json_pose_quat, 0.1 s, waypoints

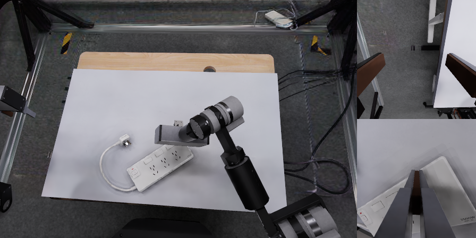R 443 -32 40, 14 32 -94, 5 -95 -31, 0. L 494 470 111, 1 -2 -100, -1 -100 2, 74. Camera 219 -126 857, 35 9 -93, 6 -100 -7
{"right": {"position": [0.443, -0.032, 0.040], "rotation": [0.160, -0.984, -0.015, -0.072], "gripper": 0.000}, "left": {"position": [0.494, 0.470, 0.111], "rotation": [0.009, 1.000, -0.005, 0.007], "gripper": 0.074}}

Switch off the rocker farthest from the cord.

{"right": {"position": [0.443, -0.029, 0.053], "rotation": [0.158, -0.985, -0.014, -0.070], "gripper": 0.036}}
